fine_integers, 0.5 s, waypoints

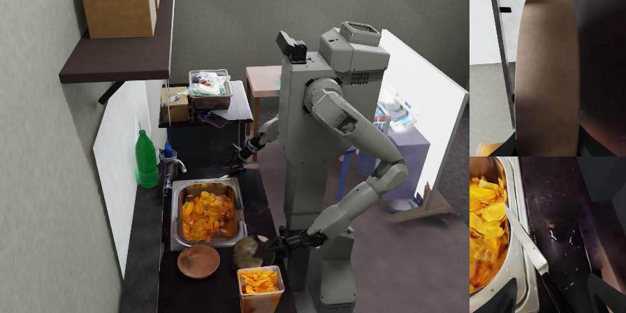R 339 -288 77, 68 -10 -73, -15 -99 -1, 61. L 242 365 73, 97 7 -24, -24 -2 -97, 35. Camera 509 1586 1419, -8 -82 -56, -100 10 0
33880,-28770,7741,28652,-2194,11378,6071,24150,36464,7297,-14296,13258,-10361,3503

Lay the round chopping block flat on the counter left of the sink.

33682,-29057,7570,28641,-2318,11229,6110,24575,36978,5869,-14049,13215,-10393,0
